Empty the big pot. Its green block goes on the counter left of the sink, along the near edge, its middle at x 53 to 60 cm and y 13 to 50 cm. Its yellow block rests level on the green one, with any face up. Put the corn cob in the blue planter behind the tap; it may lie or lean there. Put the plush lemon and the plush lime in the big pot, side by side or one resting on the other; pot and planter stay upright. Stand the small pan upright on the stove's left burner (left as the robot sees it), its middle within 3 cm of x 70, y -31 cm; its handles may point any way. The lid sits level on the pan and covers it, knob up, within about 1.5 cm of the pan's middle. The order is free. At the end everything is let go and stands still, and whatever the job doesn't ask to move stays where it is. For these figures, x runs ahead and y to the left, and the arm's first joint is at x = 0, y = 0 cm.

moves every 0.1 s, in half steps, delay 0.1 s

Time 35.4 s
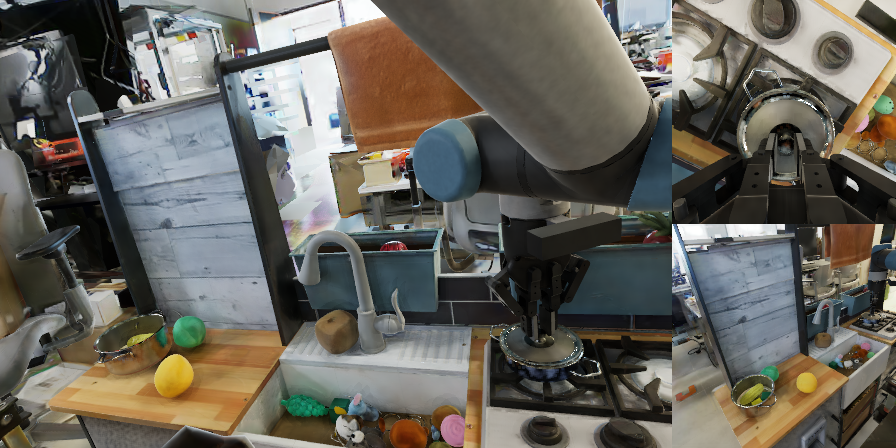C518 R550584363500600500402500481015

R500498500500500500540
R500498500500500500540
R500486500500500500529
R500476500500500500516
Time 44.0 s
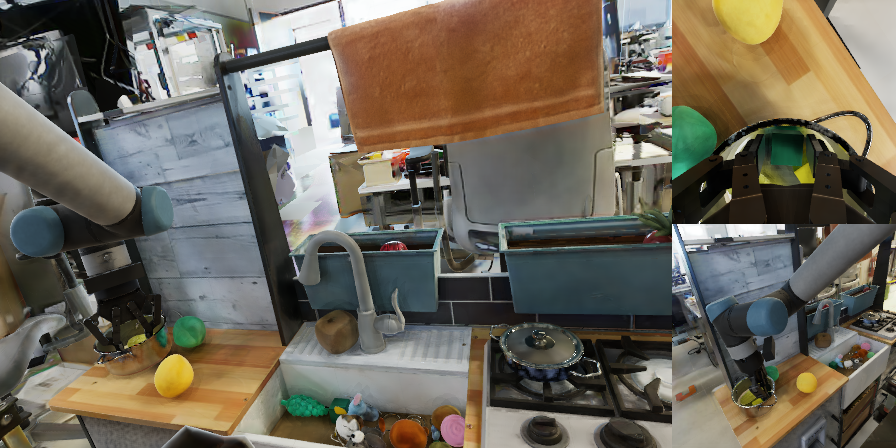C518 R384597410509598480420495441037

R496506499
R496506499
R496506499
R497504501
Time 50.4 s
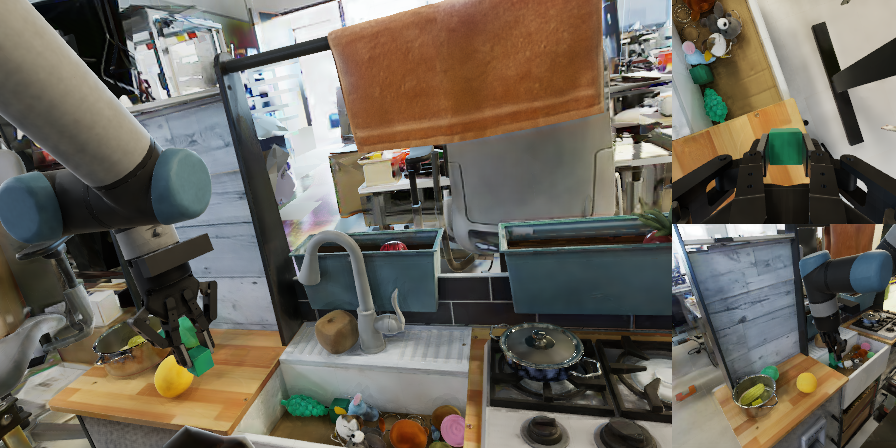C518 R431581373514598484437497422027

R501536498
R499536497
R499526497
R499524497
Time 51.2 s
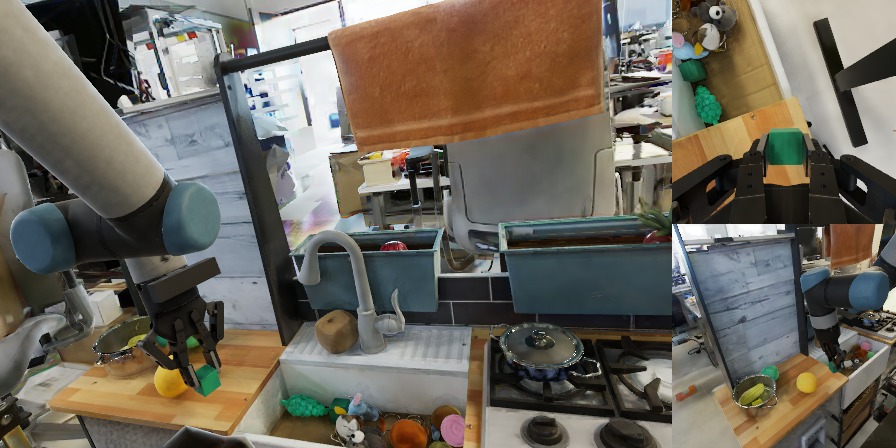C518 R431589373514598484437497422027

R500524500
R500520500
R499518497
R498518499
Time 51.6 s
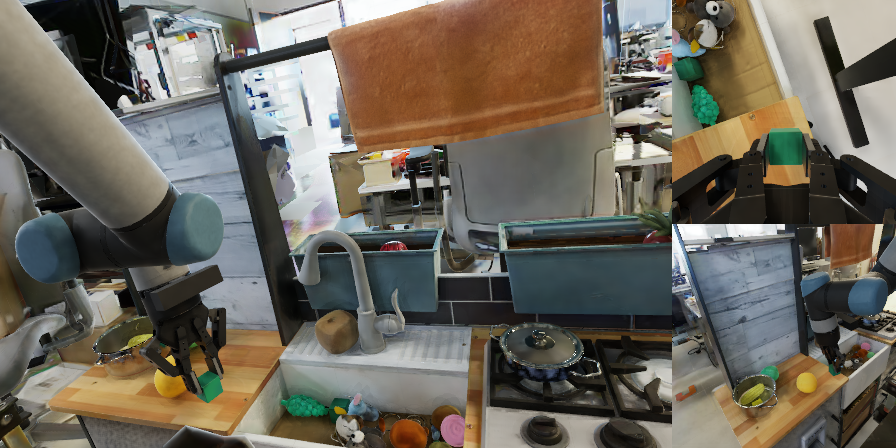C518 R431592373514598484437497422027

R500518500
R500518500
R499516497
R499516497
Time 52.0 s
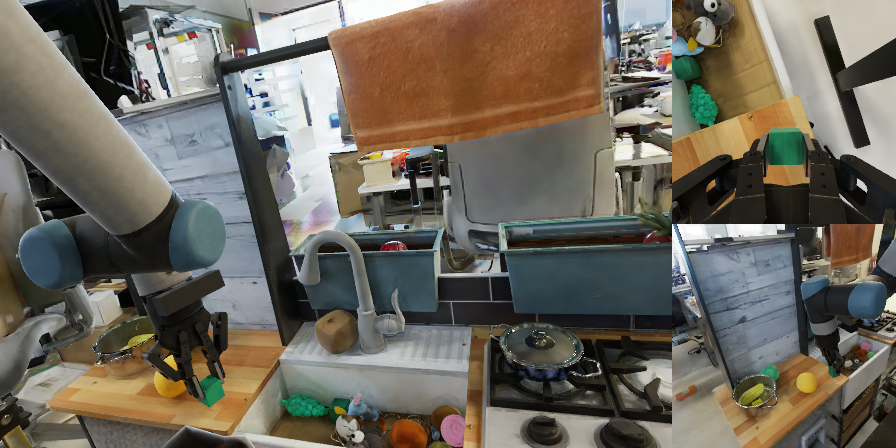C518 R431594373514598484437497422027

R498512499
R498512499
R500512500
R498514499
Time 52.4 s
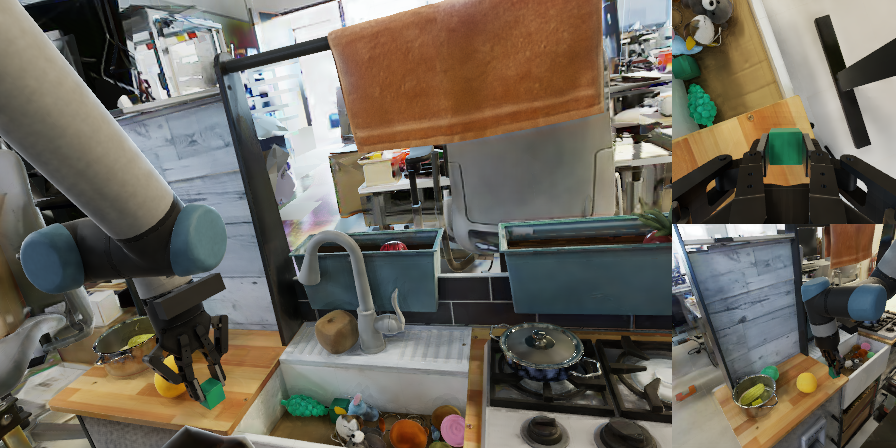C518 R431595373514598484437497422027

R498512499
R498512499
R498512499
R498512499
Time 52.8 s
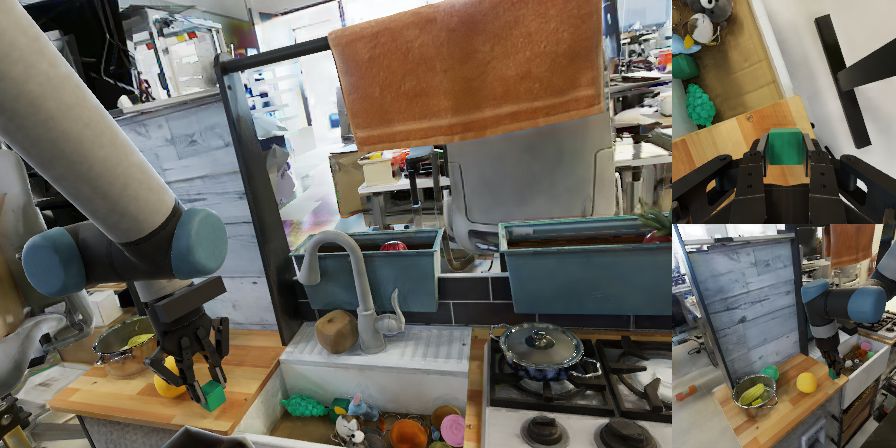C518 R431596373514598484437497422027

R500512500
R500512500
R500512500
R498512499
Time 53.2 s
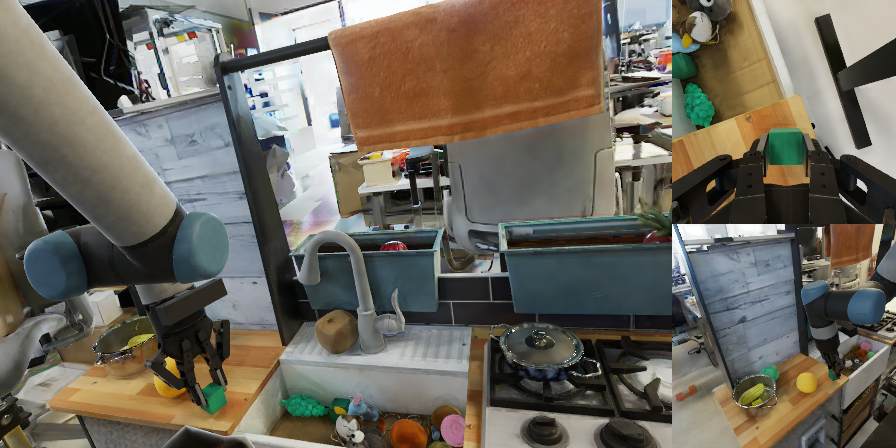C518 R431597373514598484437497422027

R498512499
R498508499
R500506500
R500506500
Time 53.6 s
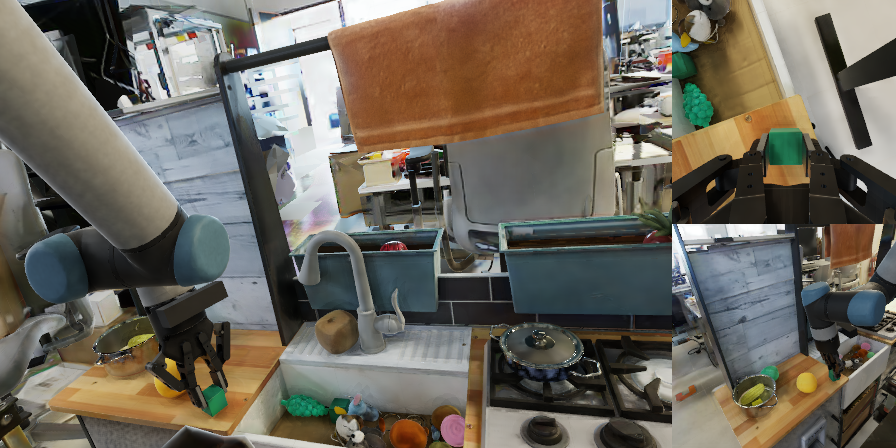C518 R431598373514598484437497422027

R498506499
R499504497
hold
hold
R500502500500500500520
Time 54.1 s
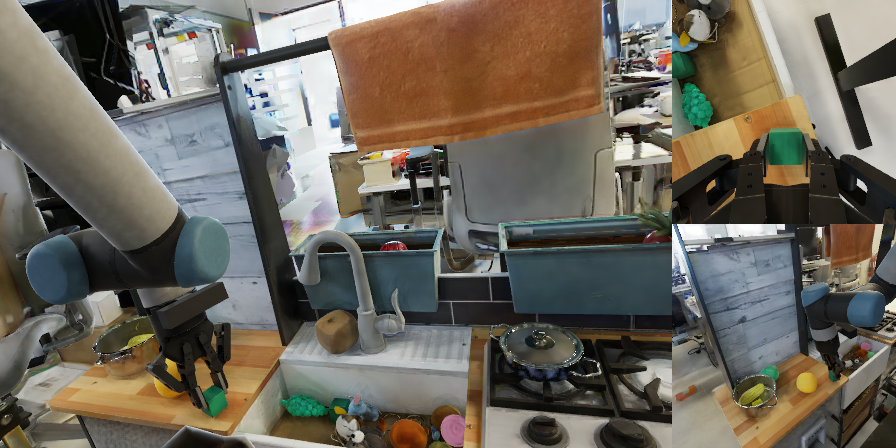C518 R431599373514598484437496422027

R500500500500500500520
R500500500500500500520
R500498500500500500513
R500488500
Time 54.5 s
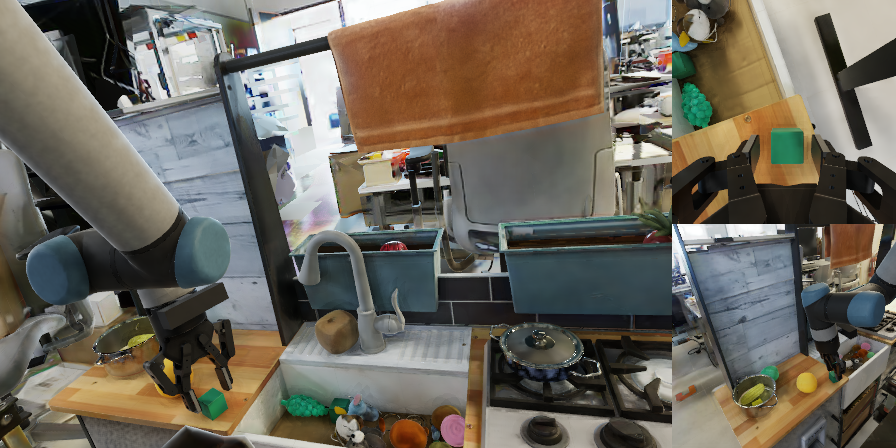C518 R431599373514598484437496422046

R500476500
R500466500
R500464500
R500476500
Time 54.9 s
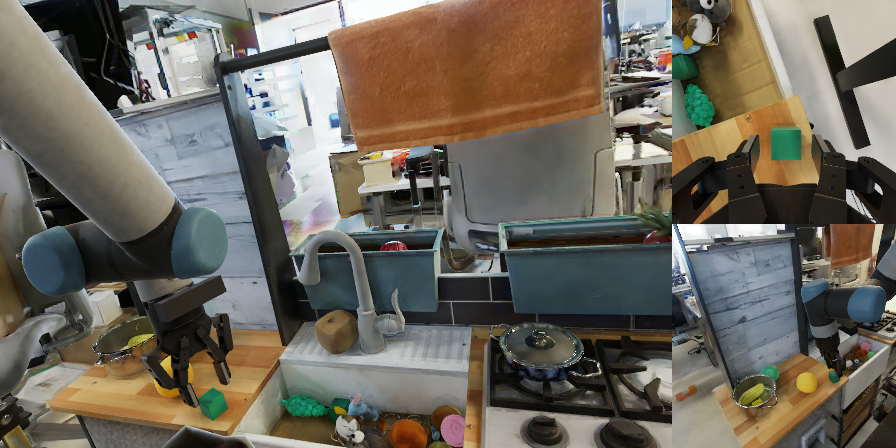C518 R431595373514598484437496422047

R500474500
R500470500
R500472500
R501474503
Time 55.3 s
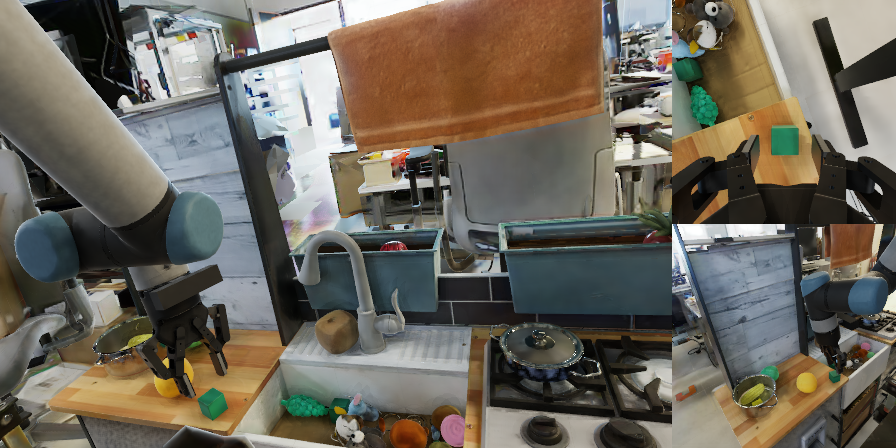C518 R431591372514598484437496422047

R499470502
R501474503
R499472502
R500470500
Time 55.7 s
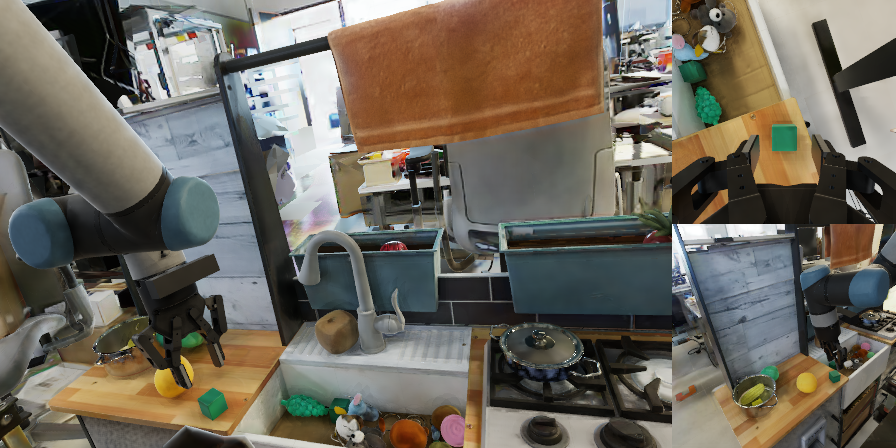C518 R431587372514598484437496422047

R500472500
R501486503
R501494503
R502494501
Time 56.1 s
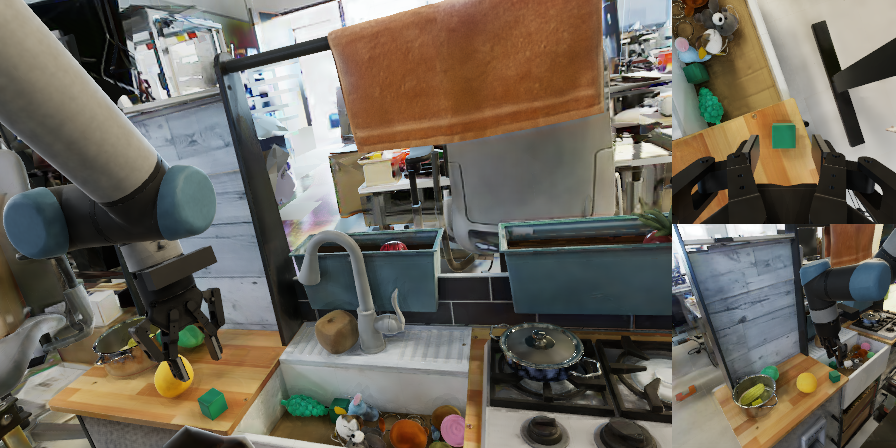C518 R431584372514598484437496422047

R500496500
R500496500
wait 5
R480498537506492502500
R421496623522468503500
R339490719543440508500
R368496666533454505500
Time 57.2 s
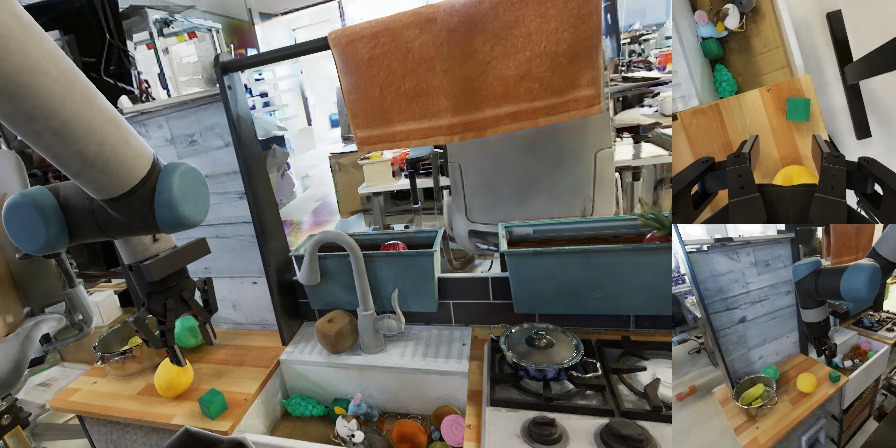C518 R423583386514599494447503415047

R330488668536448508500
R310480659537446506500
R334486631533452505500
R397494566518472502500
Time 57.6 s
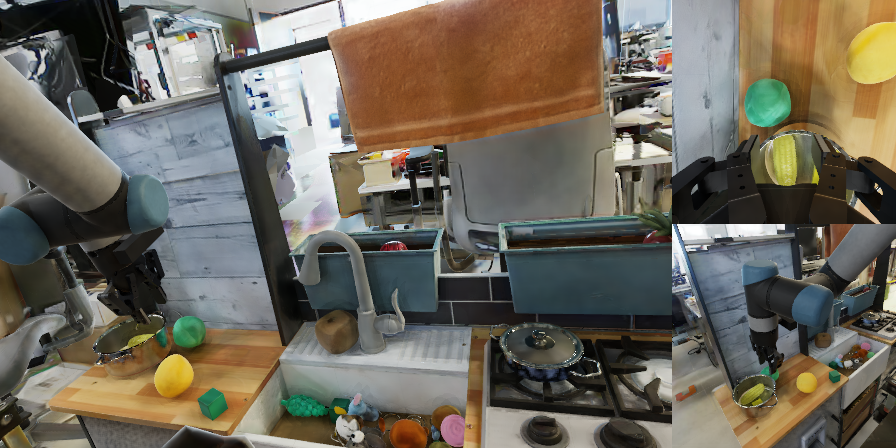C518 R391579419507597523478524405047

R462502520506490502500
R472502517504492501500
R498508499
R498508499
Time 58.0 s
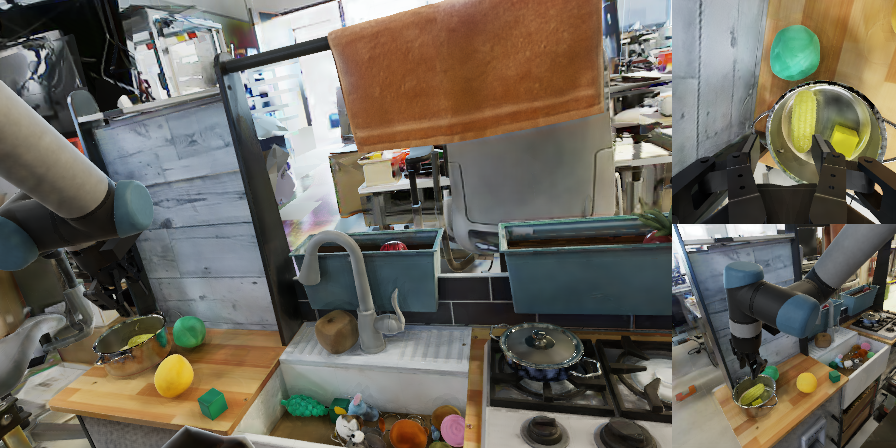C518 R382578424504596529486529405047

R497508501
R497508501
R498506499
hold
hold
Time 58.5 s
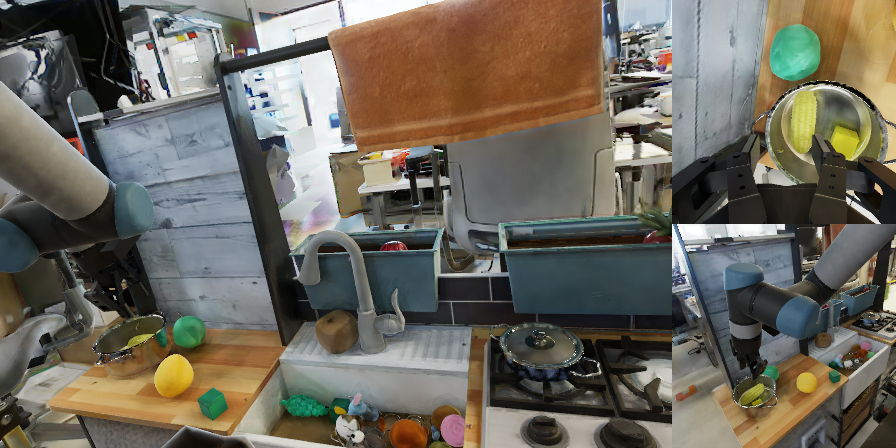C518 R382579424504596529486529405047

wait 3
R499510497
R501522496503498499500
R501530491
R501532491
R501530491503498499500
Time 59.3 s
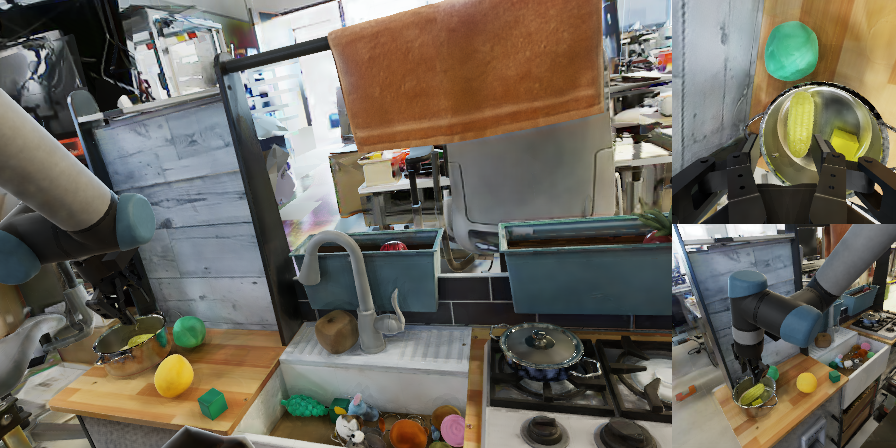C518 R382582423504595530487530406047

R503532492
R502532494
R502530497
R503522499
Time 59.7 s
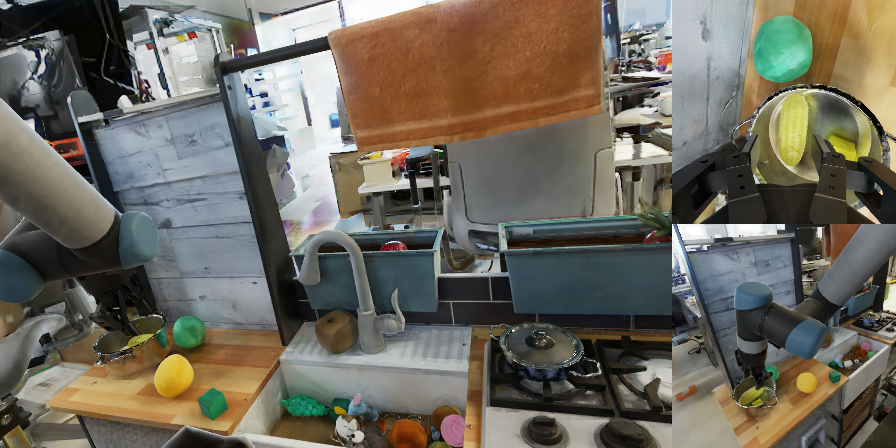C518 R382588422504595531488531406047

R503518499
R503518499
R502520501
R503518502
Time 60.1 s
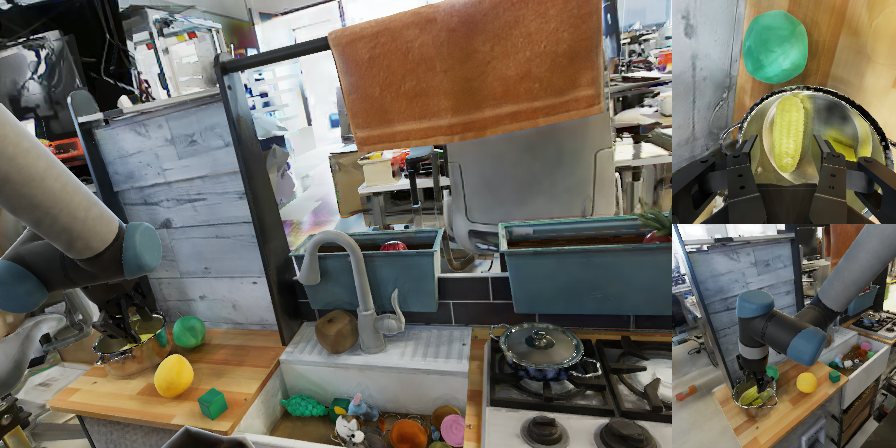C518 R382592422504595531488531406047

R503516502
R502514501
R503512502
R503508502
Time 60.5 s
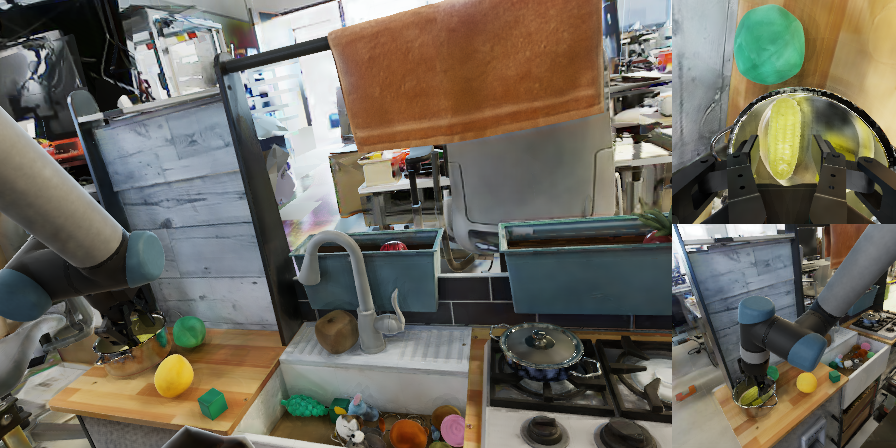C518 R382595422504595531488531406047

R503506502
R502508504
R502508504
R502506504
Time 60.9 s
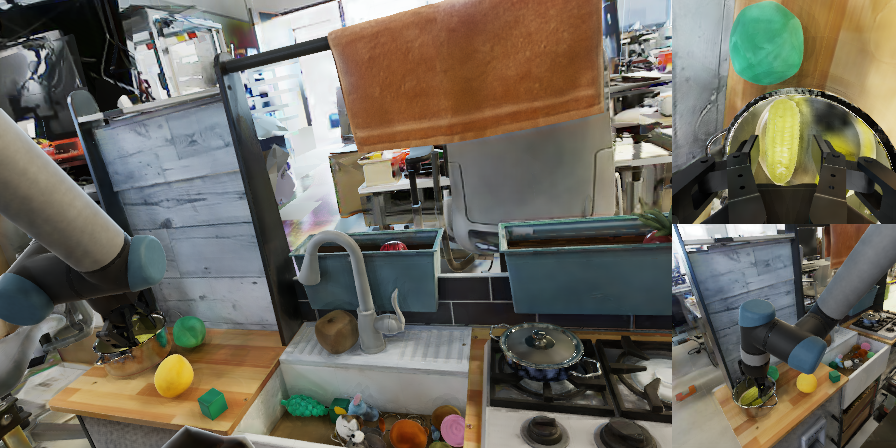C518 R382596422504595531488531406047

R502504504
R502506504
R502506504
R502504504
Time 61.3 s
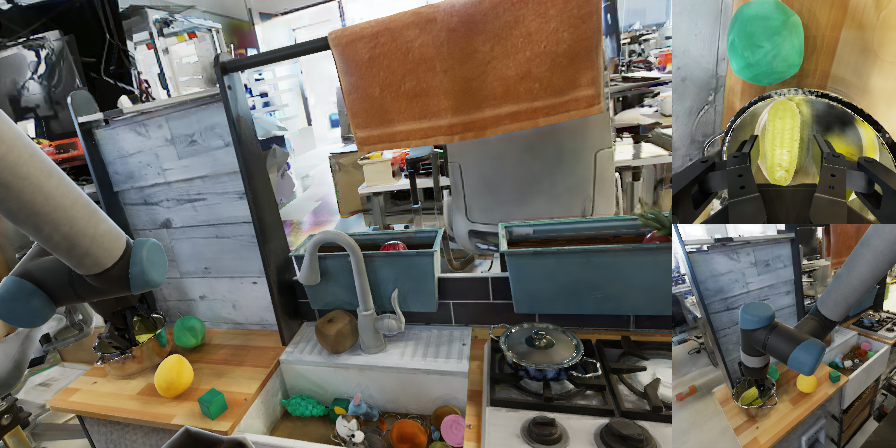C518 R382598422504595531488531406047

R502504504
R501504503
R501504503
R501504503
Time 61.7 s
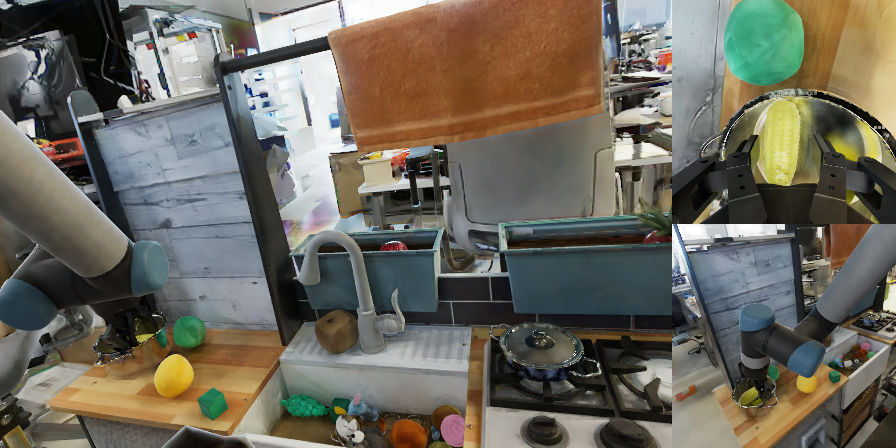C518 R382599422504595531488531406047

R502504504
R502504504
R501502506
R501504503
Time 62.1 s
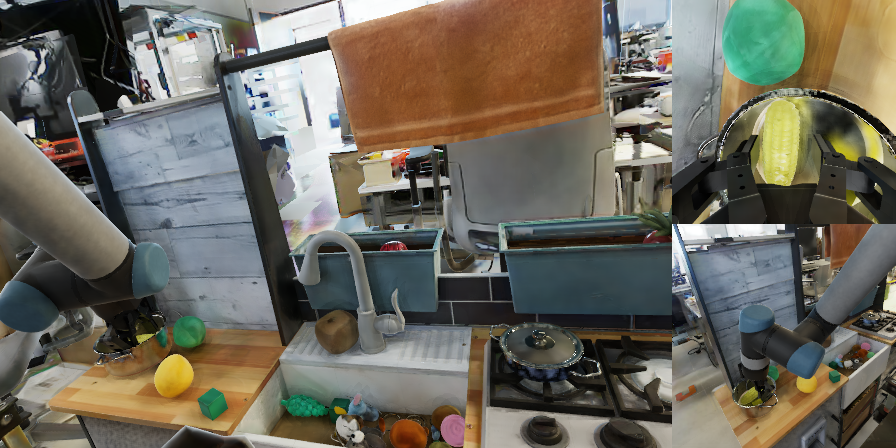C518 R382599423504595531488531406047

R501504503
R501504503
hold
hold
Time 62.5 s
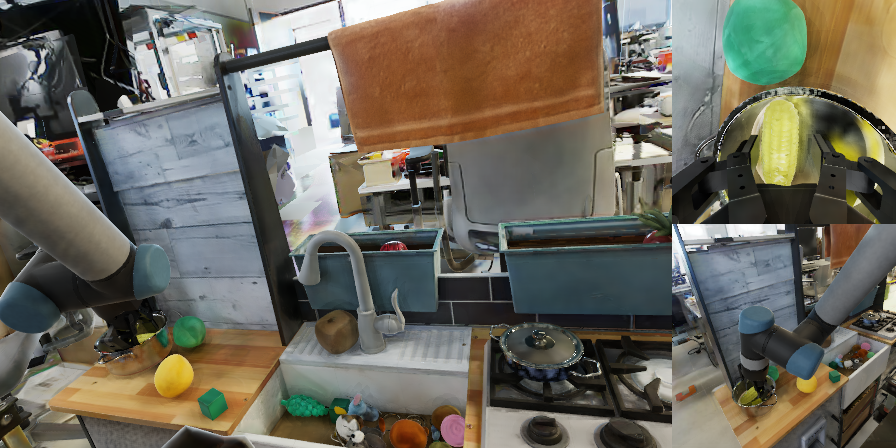C518 R382600423504595531488532406047

hold
hold
R501502498500500500460
R501500498500500500460
R501500498500500500460
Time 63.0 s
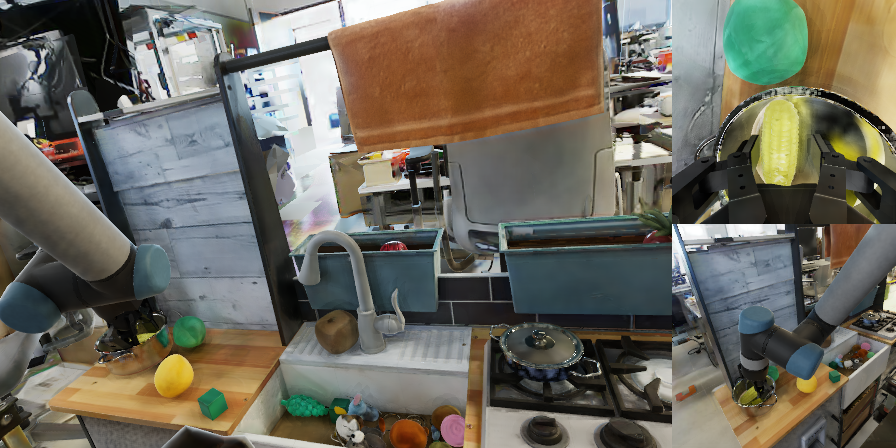C518 R382600423504595531488532406038

R500500500500500500469
R500498500500500500470
R500500500500500500471
R500500500500500500471
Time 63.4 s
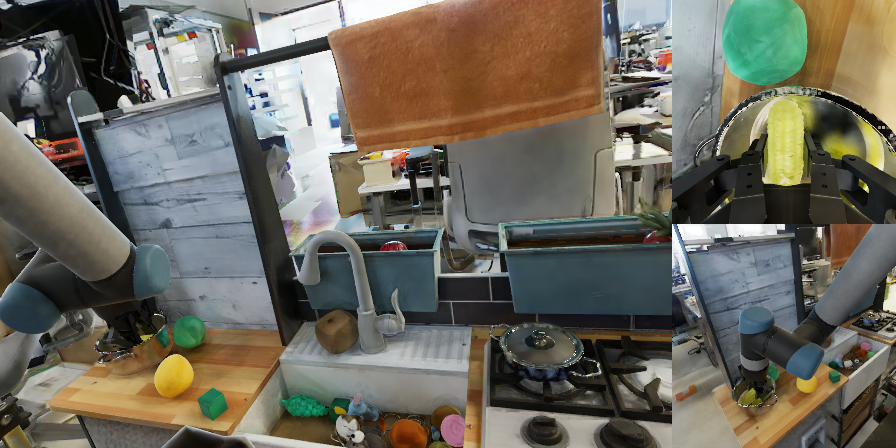C518 R382600423504595531488532406029

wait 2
R502490497
R502478494
R503470492
R502464497
R503464499
R503460502
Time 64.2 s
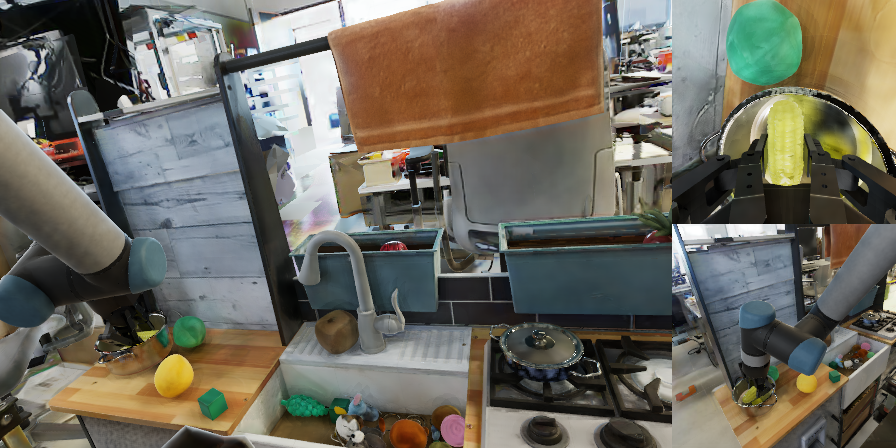C518 R382596422504595531488531406029

R502460504
R502460504
R502460504
R503460502
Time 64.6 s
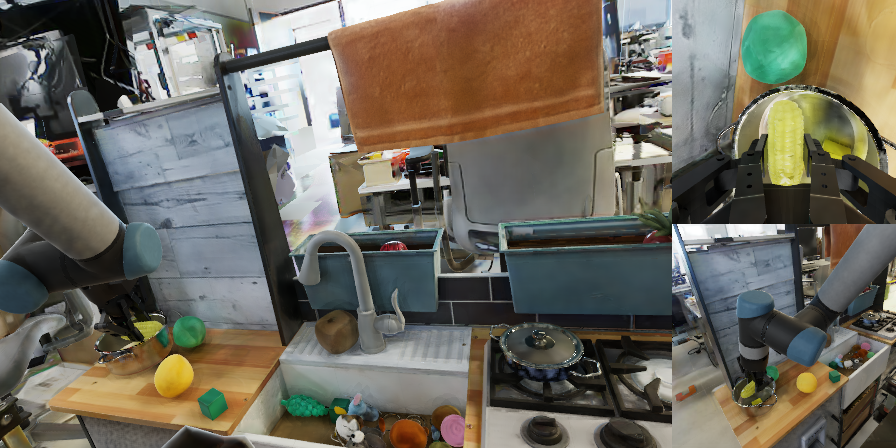C518 R382591422504595531488531406029

R503460499
R504462498
R506462492
R505464489
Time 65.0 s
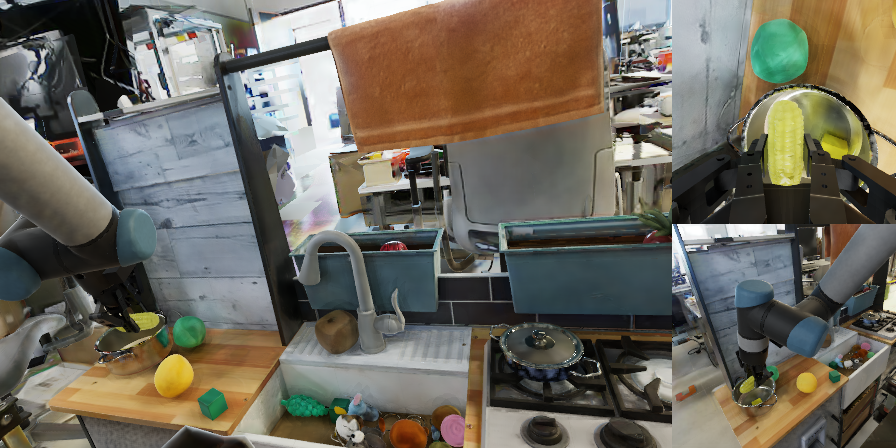C518 R382585421504595531488531406029

R506466485
R507468483
R507476490
R504484498
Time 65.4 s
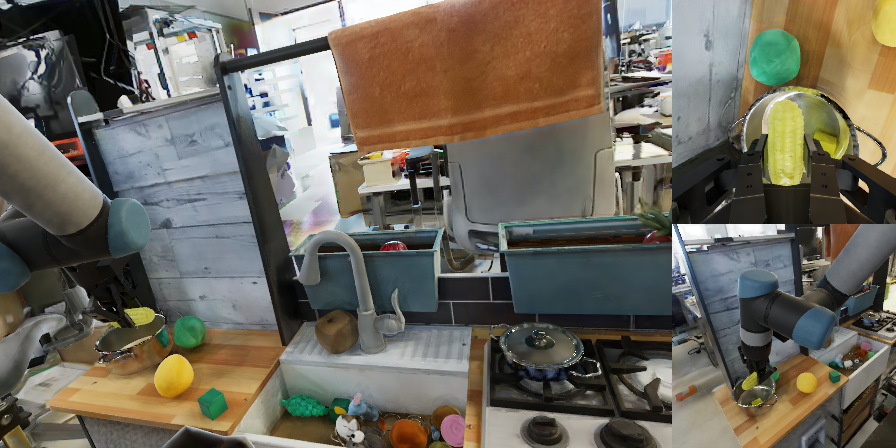C518 R383581417504595530488531406029

R501490506
R502490504
R502490504
R502490504
R502494504
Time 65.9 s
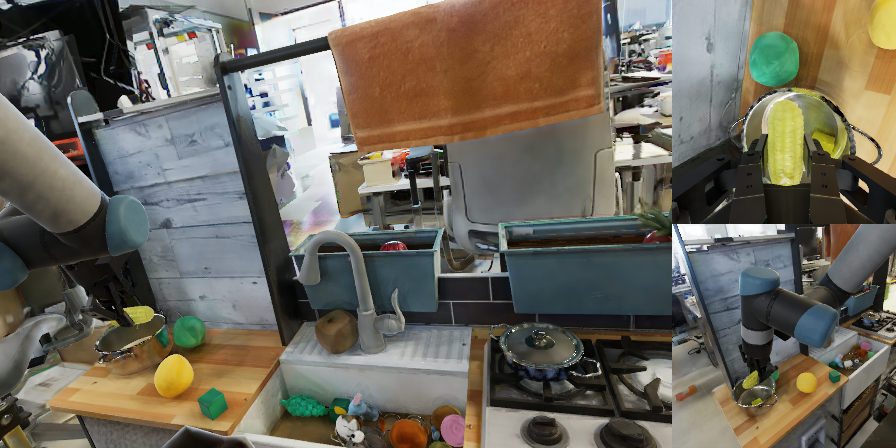C518 R383580417504595531488531406029

R502496504
R501496503
hold
hold
hold
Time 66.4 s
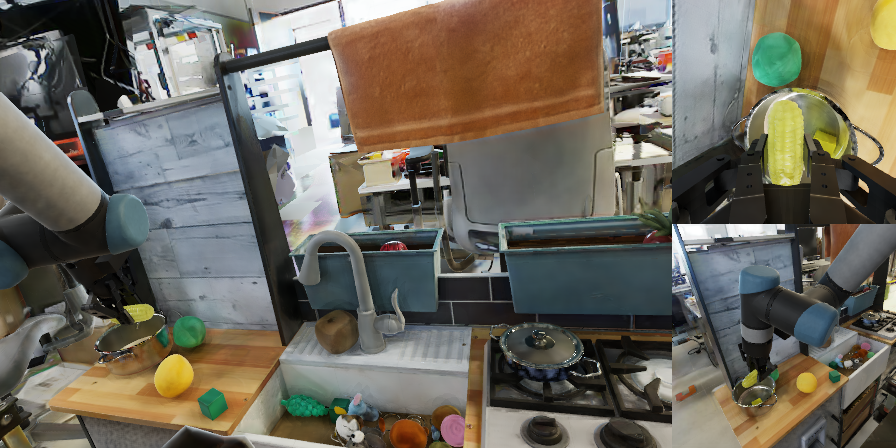C518 R384580417504595531488532406029

hold
R503498499
R513494499501496498490
R526488498502490497490
R539482495501486496490
R552476492502482494490
R563470489503478492490
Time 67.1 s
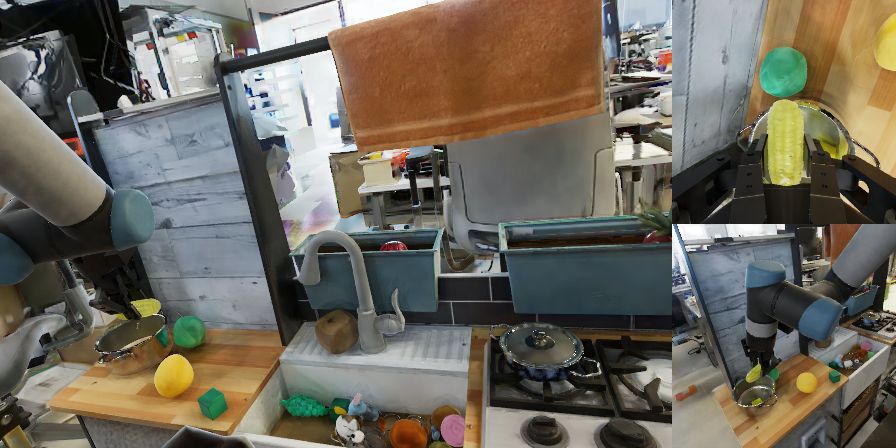C518 R389577417504595532495533406029

R572466483504474491490
R580462482503472488490
R586460476505468486490
R591458473505466486490
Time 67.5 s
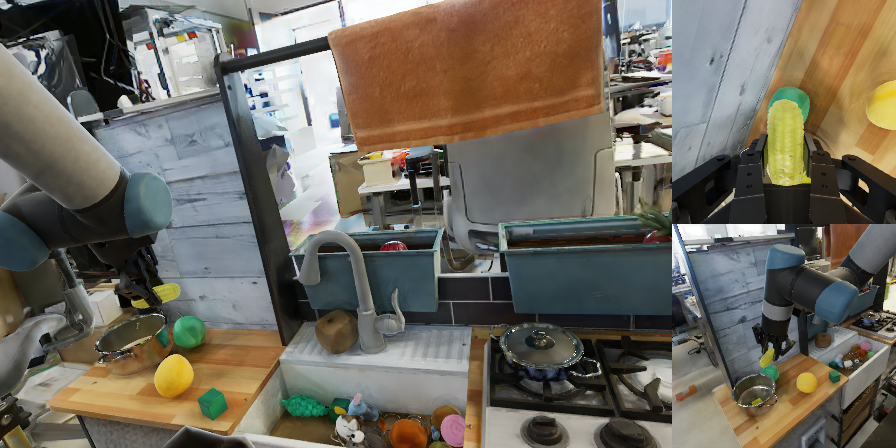C518 R402570415505593535513535407029

R593456466506464485490
R595454463505464482490
R596454459506462480490
R596454454505462479490
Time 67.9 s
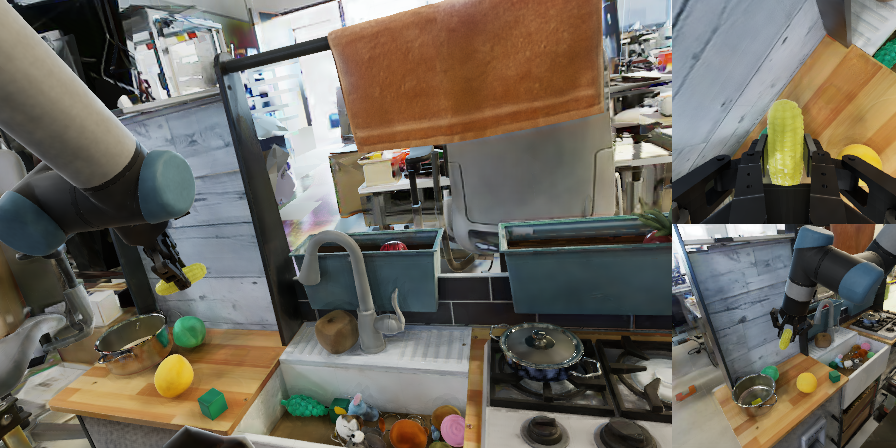C518 R419562409506591540537535414029

R591454451505462479490
R586456448505464479490
R582458447505464479490
R579462445504466476490
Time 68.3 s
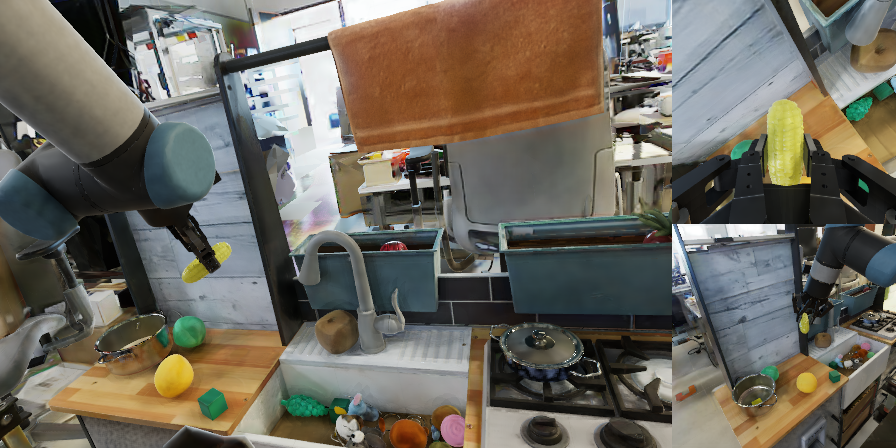C518 R436553400508589545561531427029

R571464445502466475490
R564466445503470478490
R556470449502472479490
R550474452502474479490
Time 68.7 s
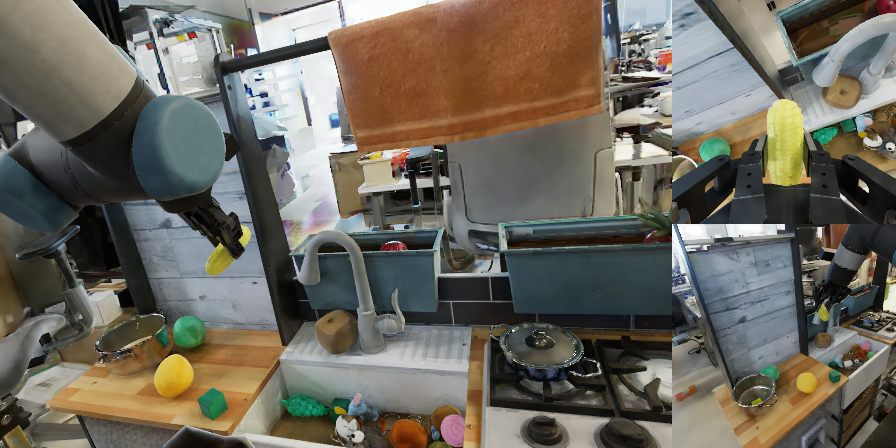C518 R449547390511587549579522442029

R544478457501478481490
R536482461501480484490
R527486470501486488490
R519490476500488490490
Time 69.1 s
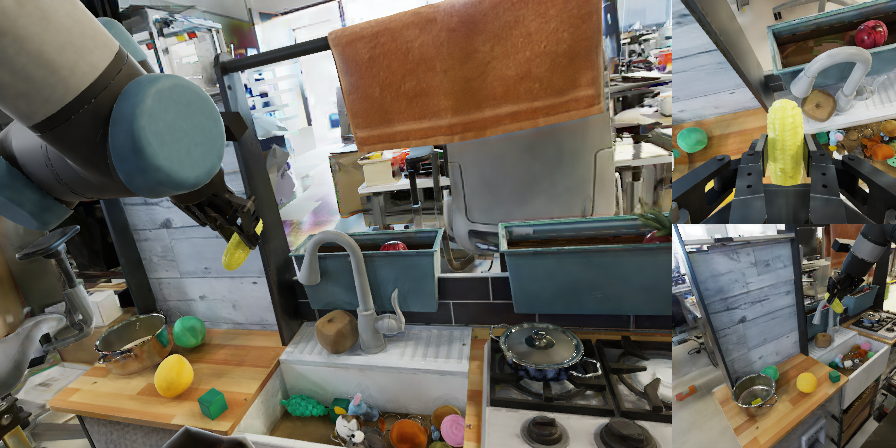C518 R457542383514585551588513454029

R510494485499494494490
R503500492
R499502497
R499504497
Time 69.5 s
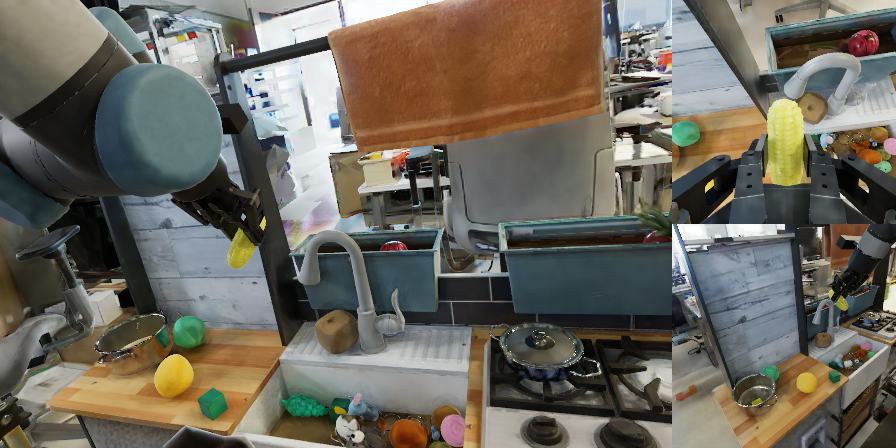C518 R459541381515584552590510458029

R499504497
R499504497
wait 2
R506500509500496500490
R521496533499486494490
R541492564501474488490
R559490591501464481490
R570488603502458479490
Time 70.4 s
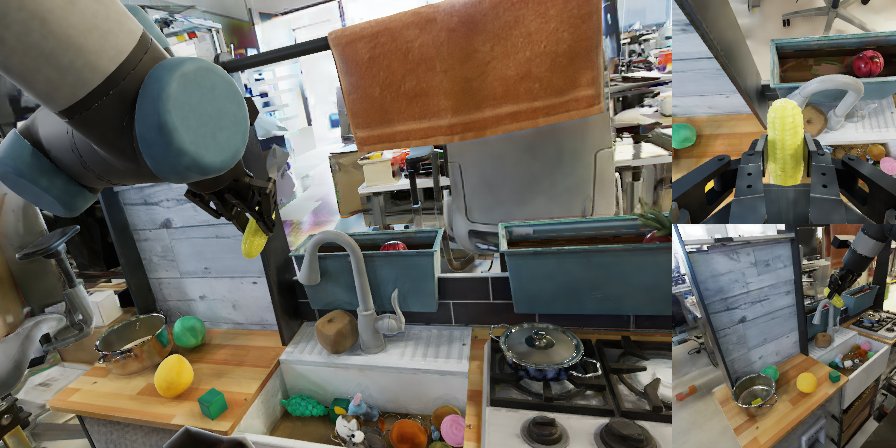C518 R463540388513583553594506468029

R575488607501456477490
R570490596500460478490
R556494577501468481490
R537498549501478488490
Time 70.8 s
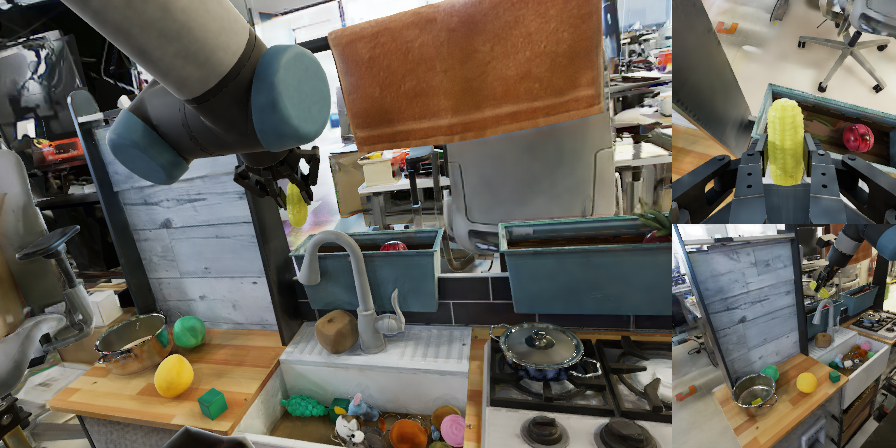C518 R476537406510581558599492493029

R517502521501490496490
R504504505
R500506500
R500504500
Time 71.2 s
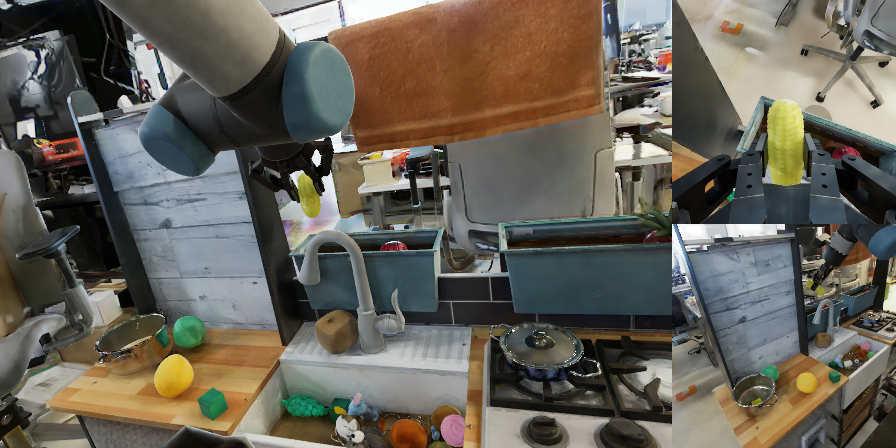C518 R479536411509580559599488500029

R500504500
hold
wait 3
R502506511
R505512521
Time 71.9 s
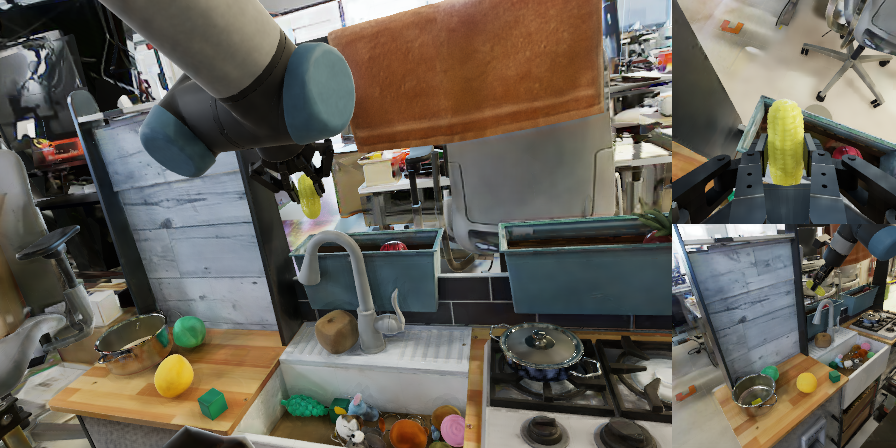C518 R479537411509581559599489500029

R507516529
R505516528
R505516528
R505516528
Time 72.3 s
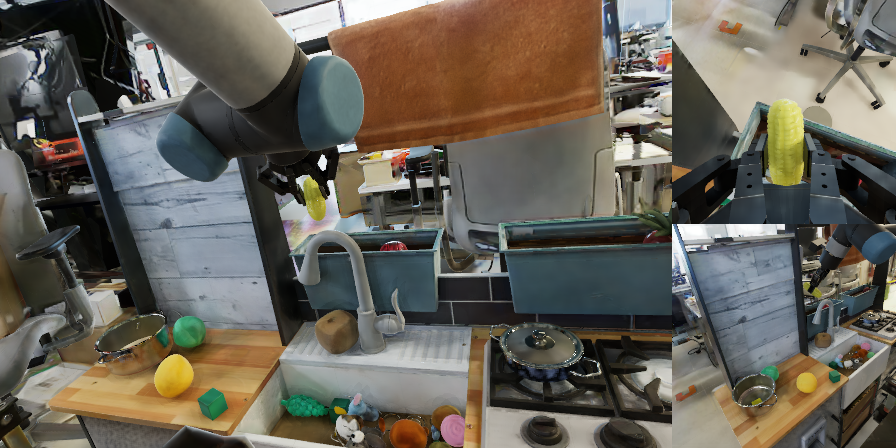C518 R481539416509581559599488500029

R505518528
R503518528
R502522526
R501524523
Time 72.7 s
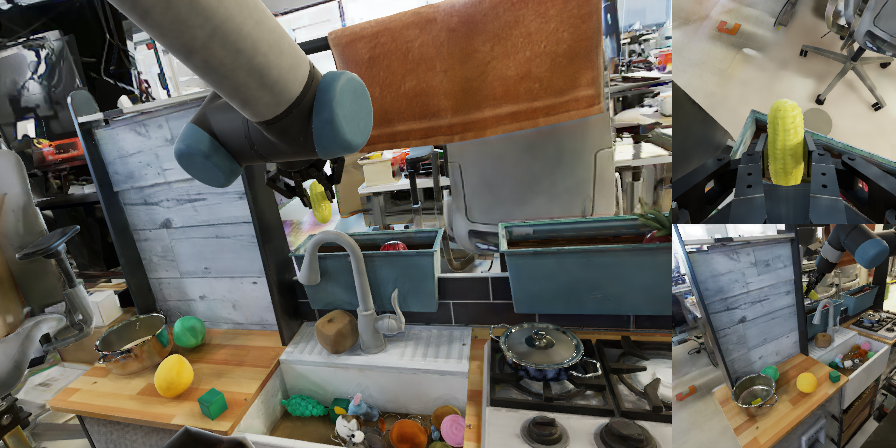C518 R483543420509581559599488500029

R500528517
R498528513
R497530508
R497530505
